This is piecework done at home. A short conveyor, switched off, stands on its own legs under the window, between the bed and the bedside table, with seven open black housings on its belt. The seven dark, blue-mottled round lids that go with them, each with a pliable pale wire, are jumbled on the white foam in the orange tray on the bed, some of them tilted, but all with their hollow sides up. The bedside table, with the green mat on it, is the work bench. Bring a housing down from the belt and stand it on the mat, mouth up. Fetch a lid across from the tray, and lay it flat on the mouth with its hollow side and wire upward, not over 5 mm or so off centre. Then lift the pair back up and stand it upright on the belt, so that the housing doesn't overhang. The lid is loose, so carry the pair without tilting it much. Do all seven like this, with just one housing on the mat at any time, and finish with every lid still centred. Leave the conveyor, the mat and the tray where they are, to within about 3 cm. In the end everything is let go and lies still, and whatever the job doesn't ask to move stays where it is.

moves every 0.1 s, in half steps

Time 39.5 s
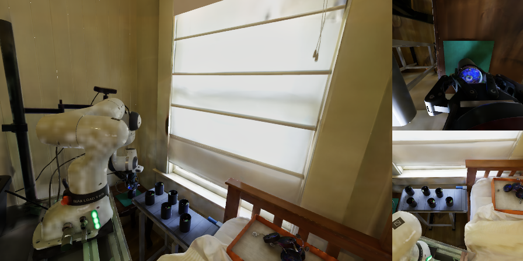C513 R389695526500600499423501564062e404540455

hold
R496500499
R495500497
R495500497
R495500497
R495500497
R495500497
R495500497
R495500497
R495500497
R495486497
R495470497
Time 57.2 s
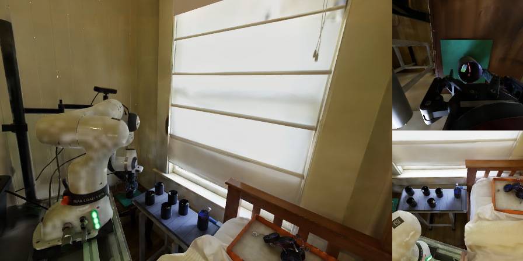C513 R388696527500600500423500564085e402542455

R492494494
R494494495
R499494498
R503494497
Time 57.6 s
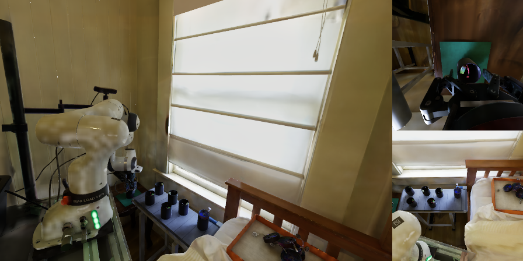C513 R386696527500600500423500563085e402542455

R504494499
R504494499
R504494499
R503494497
R503496497
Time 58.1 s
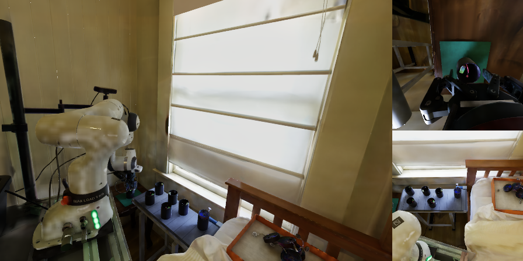C513 R386696527500600500422500563085e402542455

R503498497
R503498495
R503500495
R503500495
hold
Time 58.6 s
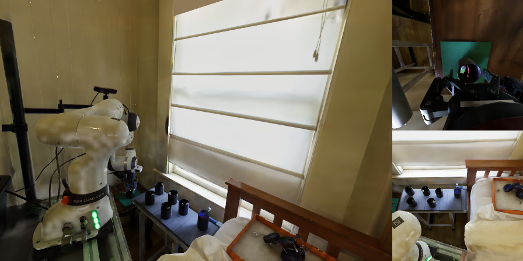C513 R387696526500600499422500563085e402542455

hold
hold
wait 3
R501480502
R501458502
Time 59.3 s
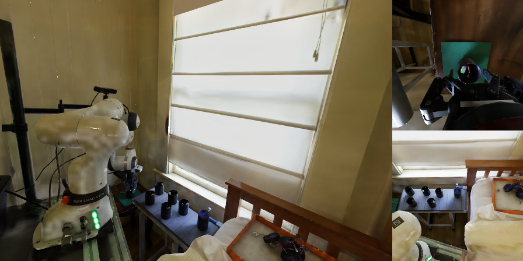C513 R387695526500600499422500563085e402540455

R501424502
R500398500
R503366495
R507344487
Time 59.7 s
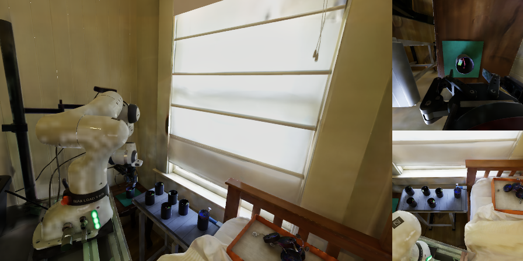C513 R387681529500600501422499563085e402528455

R521328468
R537320451
R567334425
R590348405
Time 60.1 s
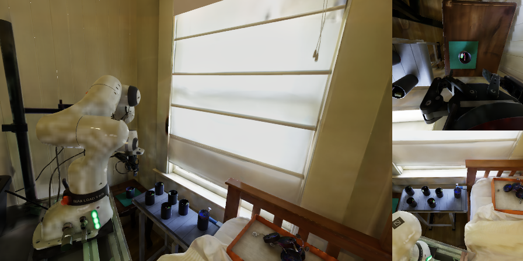C513 R392657525500600501423499564085e406505449

R613380387496490499500
R627404376498482501500
R633430375501474502500
R634446378503470503500
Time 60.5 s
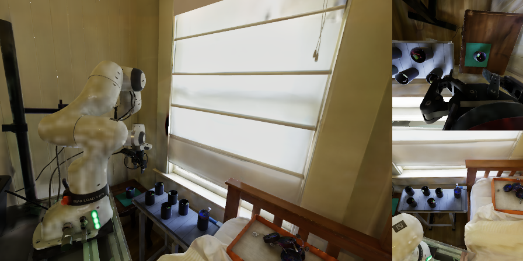C513 R412644508501600498420502559085e416487440

R631452383503466503496
R627454389503464503500
R624452394506464505495
R623452398506464505500
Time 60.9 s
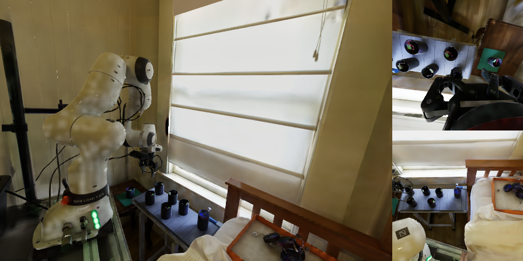C513 R434639489501600497412503547080e428478430

R624452402508464504500
R627452404507464502500
R628452407507464502500
R629452409507464502500
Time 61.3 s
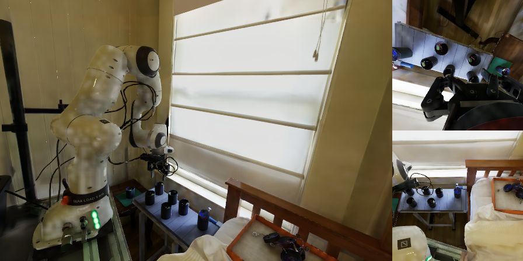C513 R453634473500600496406502534080e437472420

R630452413509464501500
R634452414509464501500
R636454413508464500500
R638454413506464500500
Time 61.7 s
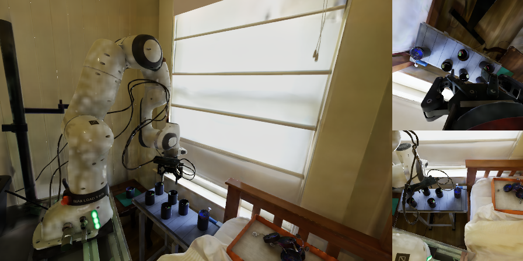C513 R476628454499600498402500517080e446467405

R640456412506464498500
R642456411504464499500
R642456411504464499500
R645456413503464501500
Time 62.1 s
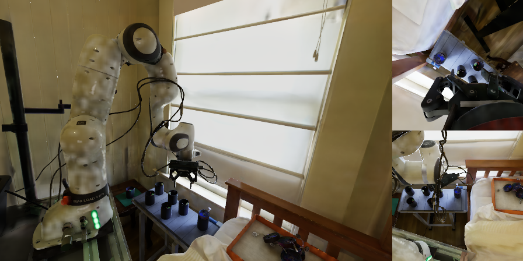C513 R496623436500600498400500501080e449464394

R650454415495464497500
R655456418487464493500
R659456419480464490500
R662458416475464487500
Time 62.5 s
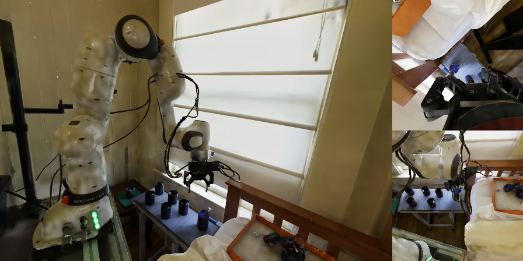C513 R516617420504600491401502485080e451463388

R667460412473466487500
R670464407471466488500
R672470406469466489500
R676474405468466491500
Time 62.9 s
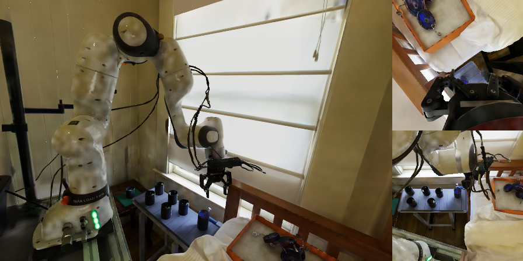C513 R536610403513596477405506470080e453464386

R672480408467470494500
R671484411467472494500
R663494418470480493500
R654502422474486491500
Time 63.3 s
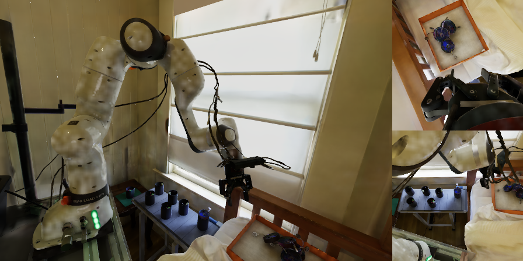C513 R556606387520591464409504459080e460468386

R638514432481490493500
R626524440488492495500
R607534452493494498500
R595540462496494499500
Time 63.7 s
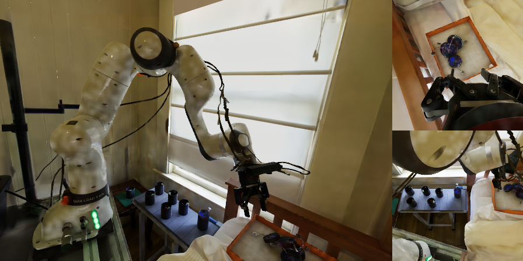C513 R568608376522588458409503459080e467474386

R579542477497492499500
R566542490500492500500
R555532502501492497500
R549522510501492497500
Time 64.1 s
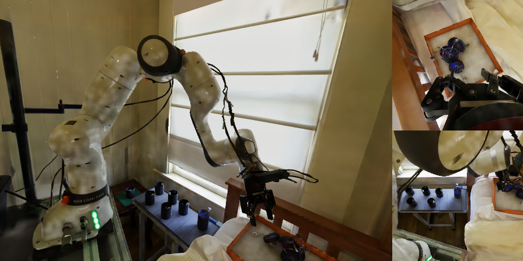C513 R572612372521588456409502459080e472478386

R544514513503492497500
R542510514503492497500
R540508515503492497500
R538510513503492497500
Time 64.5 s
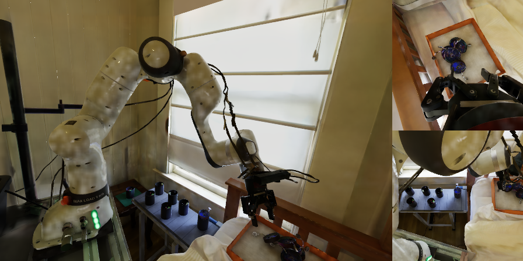C513 R574612372522588457409502458080e473479386

R533510511502492499500
R521510506
R512506505
R503502503
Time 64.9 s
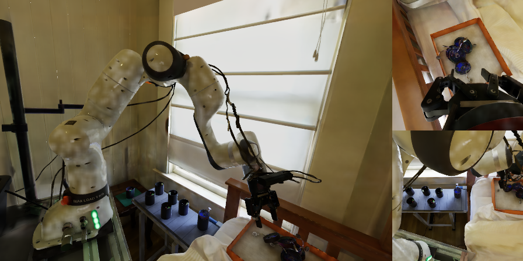C513 R578614373524587458411503455080e475481386

R499500504
R497498503
R495498504
R494498502
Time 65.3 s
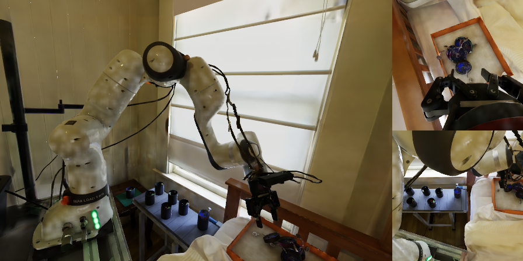C513 R578614373524588458411503455080e475481386

R494498502
R494498502
R494498502
R494498502
R494498502
R496498499
R496498499
R496498499
R496498499
R496498499
R496498499
R501514496499490503500
R508530493497480505500
R516548491495474506500
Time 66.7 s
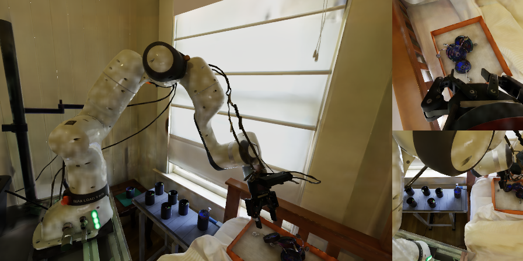C513 R578615373524588459413501451080e476482386

R525562486495470506500
R527562485497478503500
R531558486498486501500
R534544487497492497500
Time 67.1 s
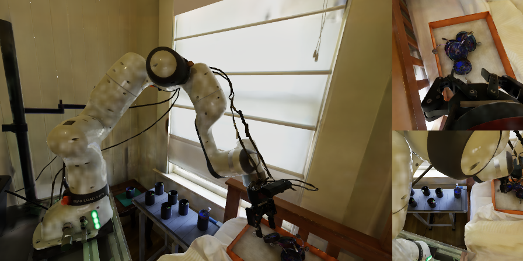C513 R578622371524589461417498444080e479485385

R537534491497492497500
R534526494496494495500
R532522494496494495500
R530518495496496495500
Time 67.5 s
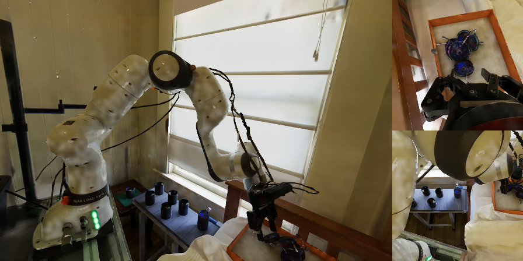C513 R579625370524589461418497443080e480487385

R528514495496496495500
R528512495496496495500
R525512494496496495500
R525512494497496497500
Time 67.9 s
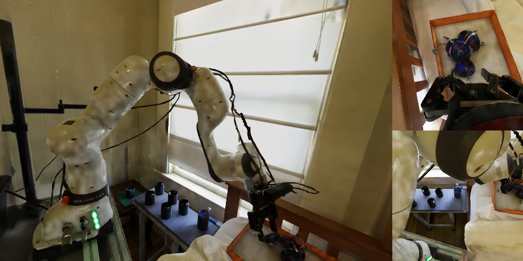C513 R580625370525588461419497442080e481488385

R522512495
R516510497499500496460
R510506497499500498460
R504502499499502498460
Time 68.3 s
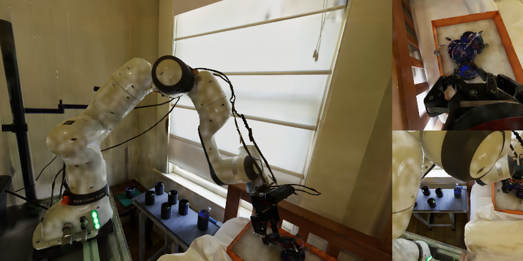C513 R582627370527588460419498441064e482490385

R500498500499502498460
R499496503500502500460
R496496501500500500460
R496496501500500500460
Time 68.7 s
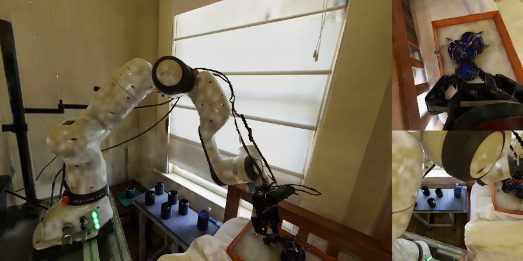C513 R583627370527588460419498441061e482490385

R496496501
R496496501
R496498501
R496498501
R496496501
R496498501
R496498501
R496498501
R496498499
R496498499
R496498499
R496498499
R496498499
R496498499
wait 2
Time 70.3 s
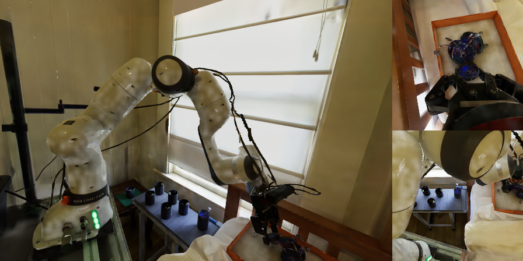C513 R582626370527588460419498441061e482490385

hold
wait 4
R499484503
R497466505
R492436513
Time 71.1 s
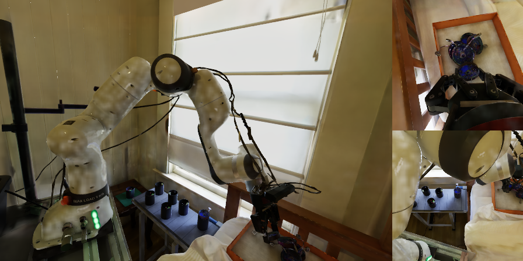C513 R583624370528588461419499441061e481488385

R481412519
R447408544505504503490
R413412565510506505490
R373448590527518506490
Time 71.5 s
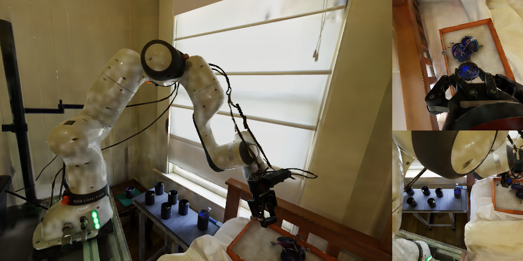C513 R578612377529589464418504443061e473480385

R346480605542530506490
R334506611552538507490
R332518613558540505490
R335520610561542506490
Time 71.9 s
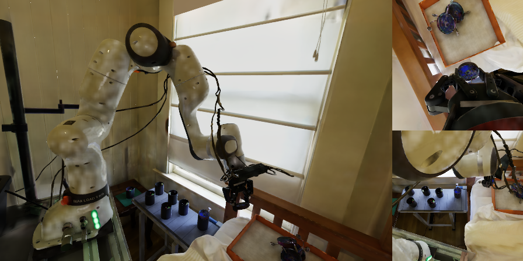C513 R555613395522596484409514460061e463470383

R341518608561544508490
R346516605560544511490
R351514605559544513490
R353514600542542512490
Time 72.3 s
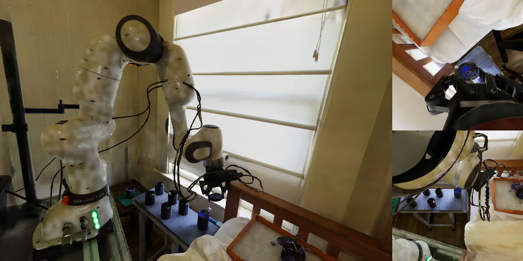C513 R531618414516598510402517489061e458466381

R357516599528542508490
R358518603515542508490
R358518614511546507490
R359518618508546506490
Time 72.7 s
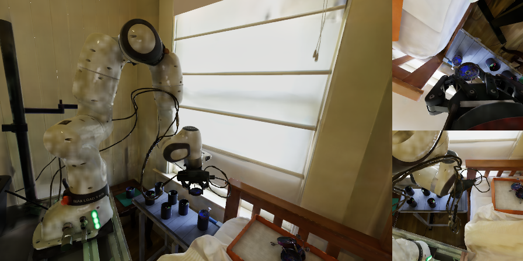C513 R509622429514598517401512513061e454465387

R363516616508548506490
R364518614506548506490
R367522611506548506490
R369528610506548506490
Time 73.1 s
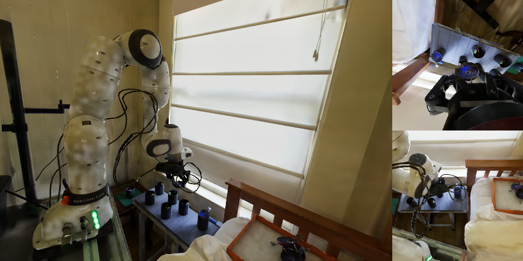C513 R486624447514598517407507536061e446466403

R370536612506548506490
R370542612507548508490
R371546618507550508490
R372548626507546508490
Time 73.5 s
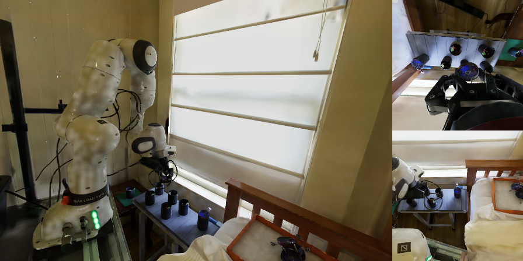C513 R464628462515597517419502558061e434468416

R371550631504540507490
R368554634503528503490
R364556633501516504490
R358558635499508503490
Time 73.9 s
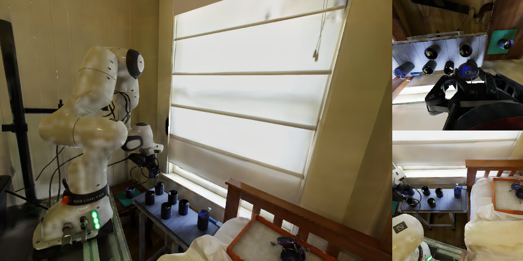C513 R443632479516597518427499568061e414474427

R360558634
R362558635
R360558636
R362560635
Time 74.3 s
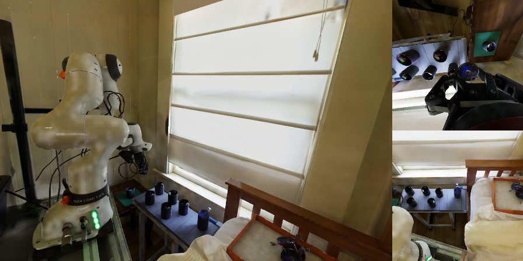C513 R420636496514597518428498570061e389482430

R366564634
R371578631
R374592627
R389624612
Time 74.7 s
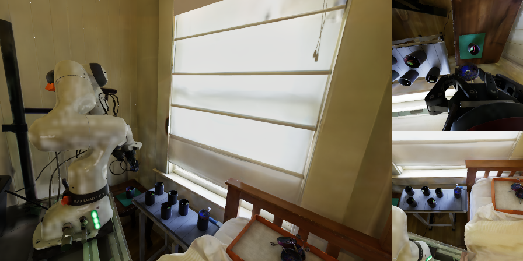C513 R399642513514597519429497570061e373495431

R402650602495498497490
R430670577495498497490
R447680559495498497490
R463672537494498500490
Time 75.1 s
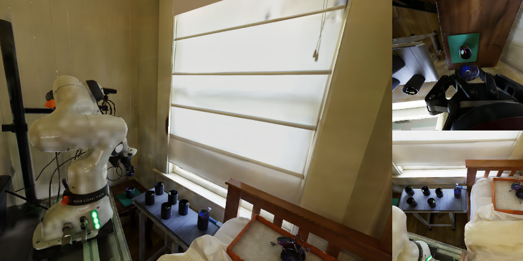C513 R389657523516597519428498570061e366512435

R475658527492498502490
R483634520493498504490
R486614517495500506490
R485594513495500506490
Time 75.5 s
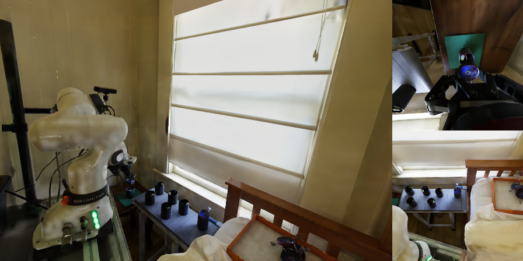C513 R388675525518597518428500570061e366528439

R484582509495500506490
R483572505495500506490
R484566503495498506490
R485560500495498506490
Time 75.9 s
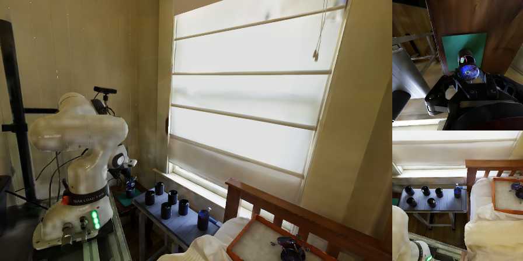C513 R388681526518597518428500570061e367534440

R487556498495500506490
R487552498495500506490
R487548498495500506490
R486544496495500506490
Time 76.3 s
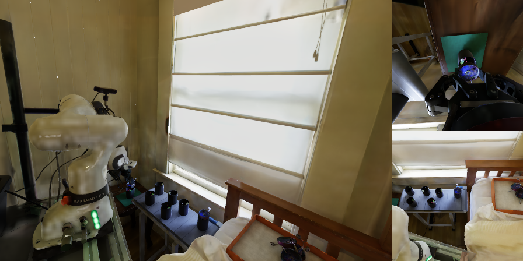C513 R388684527518597518428500570061e367537441

R488540495495500506490
R488538495495500506490
R488536495495500506490
R488536495495500506490
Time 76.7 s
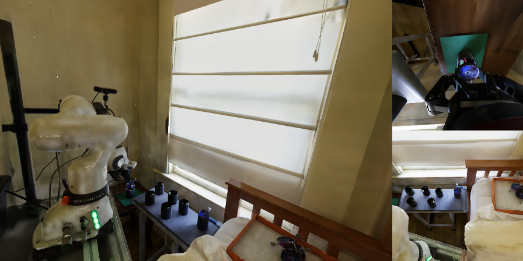C513 R387685527517597518428500570061e368538441

R492530494495500506490
R495522497
R497512499
R496502501
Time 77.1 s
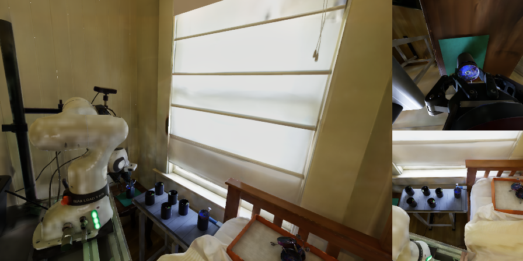C513 R387689527515597517429499570061e370541442

R496498499
R497496497
R498496494
R500496494
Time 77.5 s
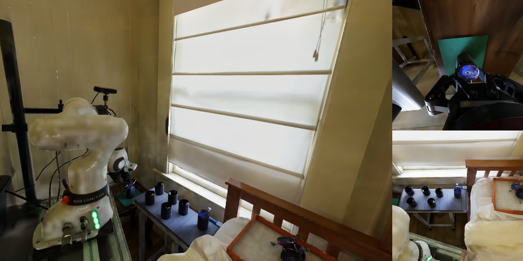C513 R386689527515597517429499570061e370541442

R501496496
R501496496
R501496496
R501496497
R501496497
R501496497
R501496497
R501496497
R501496497
R501496497
R501496497
R503496495
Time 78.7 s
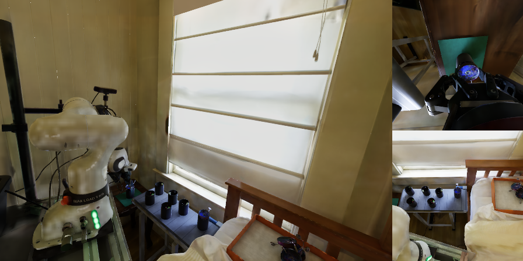C513 R386689527515598516428499570061e370540442

R503498495
R501498497
hold
hold
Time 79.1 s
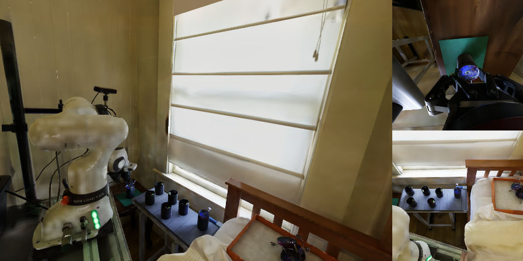C513 R386688526515598516428500570061e370540442

R500500500502500499524
R501500502502500499524
R501500502502500499524
R501500504502500499517
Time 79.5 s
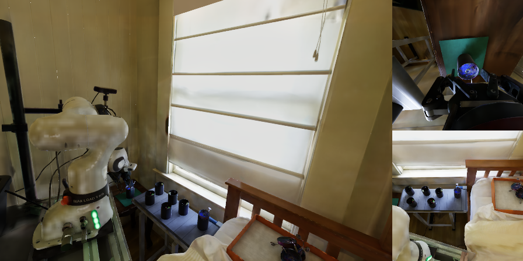C513 R386688526515598516428500570081e370540442

R501500504502500499508
hold
hold
hold
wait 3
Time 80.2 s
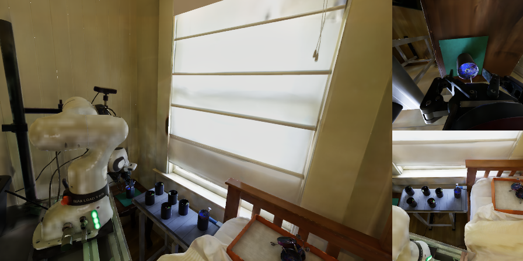C513 R386688526515597516428499569085e370540442

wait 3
R499514498492500507500
R499528498482500516500
R497538499476500522500
R495542506473500527500
